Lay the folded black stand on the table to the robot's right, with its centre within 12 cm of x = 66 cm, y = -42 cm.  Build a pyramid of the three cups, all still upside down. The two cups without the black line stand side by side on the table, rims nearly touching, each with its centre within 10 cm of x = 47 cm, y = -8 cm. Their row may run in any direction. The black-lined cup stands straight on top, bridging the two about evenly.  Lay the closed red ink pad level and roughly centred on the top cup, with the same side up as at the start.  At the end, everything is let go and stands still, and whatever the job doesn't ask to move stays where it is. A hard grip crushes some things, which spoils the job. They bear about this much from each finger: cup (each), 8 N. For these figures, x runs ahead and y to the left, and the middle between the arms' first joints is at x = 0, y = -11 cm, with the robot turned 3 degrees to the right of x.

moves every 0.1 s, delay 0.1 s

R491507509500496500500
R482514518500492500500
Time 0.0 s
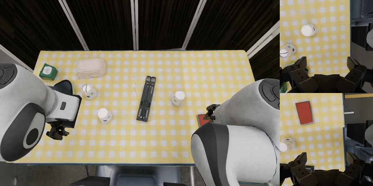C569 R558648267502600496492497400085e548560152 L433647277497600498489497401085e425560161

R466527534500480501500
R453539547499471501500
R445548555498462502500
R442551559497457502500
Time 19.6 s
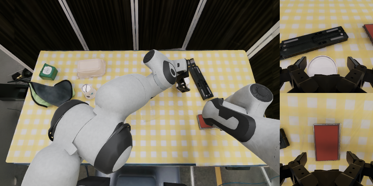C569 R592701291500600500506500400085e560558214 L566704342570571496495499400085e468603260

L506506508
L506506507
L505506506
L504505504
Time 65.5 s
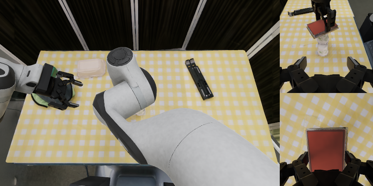C569 R486673308500600500412500452075e539558214 L437653305571571497496500400085e423553204

hold
hold
hold
hold
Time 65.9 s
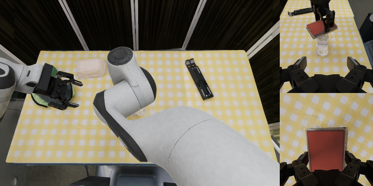C569 R486674308500600500412500452075e538559215 L437653305570571497496500400085e423553204

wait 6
R501502499
R501505499
R501507499
R501509499
R501510499
R501511499
R501509499
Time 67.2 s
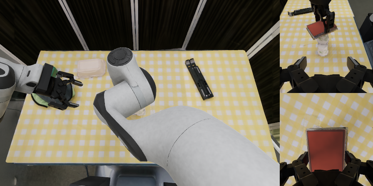C569 R486675308500600500412500452075e538559215 L437653305571571497496500400085e423553204

R501507499
R501505499
R501504499
R501503499
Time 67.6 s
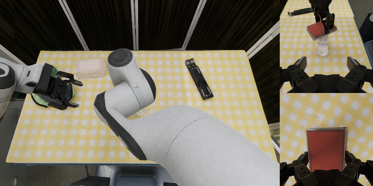C569 R486676308500600500412500452075e538559216 L437653305571571497496500400085e423553204

R501502499
hold
hold
hold
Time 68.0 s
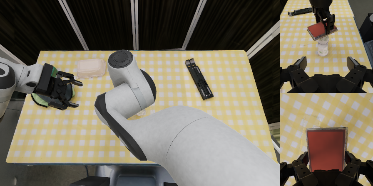C569 R486677308500600500412500452075e538559216 L437653305571571497496500400085e423553204

R500500500500500500514
R500500500500500500510
R500500500500500500510
R500500500500500500506
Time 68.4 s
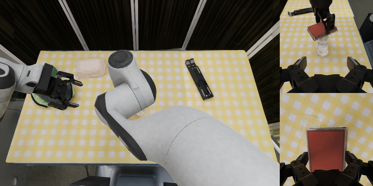C569 R486677308500600500412500452082e538559216 L437653305571571497496500400085e423553204

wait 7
R500489500
R500479500
R504465498
R510453495
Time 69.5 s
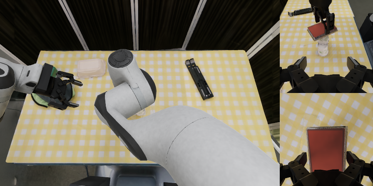C569 R486675309500600501412500452085e539559215 L437653305571571498496500400085e423553204

R525450489
R538452484
R557460476
R570469468497499502500
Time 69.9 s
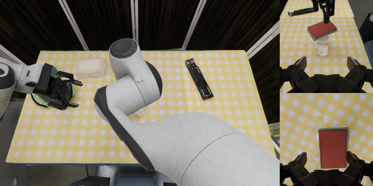C569 R494662309502600502412503453085e542556206 L437653305571571498496500400085e423553204

R572476464497499503500
R567480463497499503500
R549484466498499503500
R532487471498499504500
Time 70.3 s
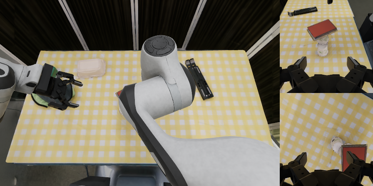C569 R515657304504600502411504454085e547553196 L437653304571571497496500400085e423553204

R514491477498498504500
R503494482498498504500
R497496486497498504500
R495496488497498504500
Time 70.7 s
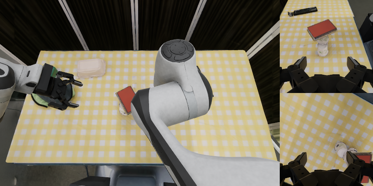C569 R522655300504600502411504454085e549552189 L437653304571571498496500400085e423553204

R495496489497498504500
R495496490497499504500
R496495491498499503500
R498496494
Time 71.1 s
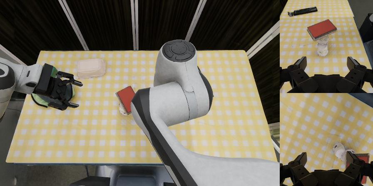C569 R521655298502600500412502453085e549552189 L437653304571571498496500400085e423553204

R499497496
R500499498
hold
hold
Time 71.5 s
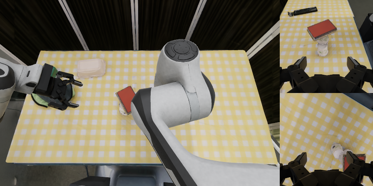C569 R520654297500600500412500453085e549552187 L437653304571571498496500400085e423553204

hold
hold
hold
hold
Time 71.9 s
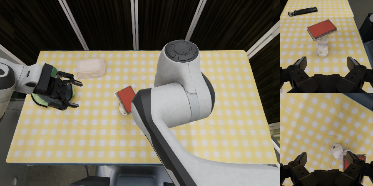C569 R521654297500600500412500453085e549552187 L437653304571571498497500400085e423553204

hold
hold
hold
hold
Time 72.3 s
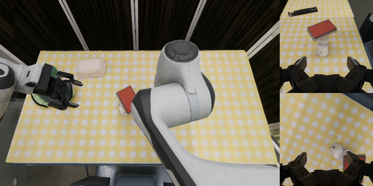C569 R520654297500600500412500453085e549552187 L437653304571571498497500400085e423553204

hold
hold
hold
hold
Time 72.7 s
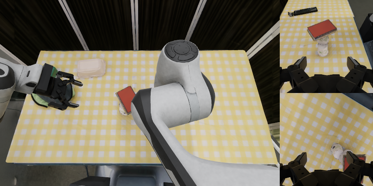C569 R520654297500600500412500453085e549552187 L437653304571571498497500400085e423553204

hold
hold
hold
hold
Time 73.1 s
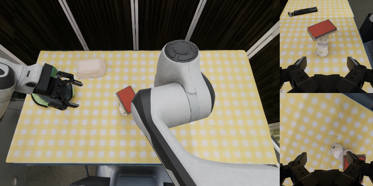C569 R520654297500600500412500453085e549552187 L437653304571571498497500400085e423553204

done
